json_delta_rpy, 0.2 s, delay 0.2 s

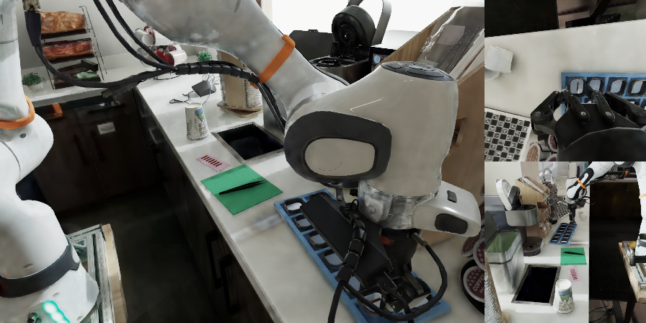R 479 -346 39, -1 -2 -100, 15 99 -2, 42. Camera 193 -551 468, 34 80 -49, 89 -44 -9

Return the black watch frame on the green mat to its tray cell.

{"arm": {"position": {"x": 0.1, "y": -0.1, "z": -0.3}, "rotation": {"roll": 0.0, "pitch": 0.1, "yaw": 0.1}, "grip": 0.01}}
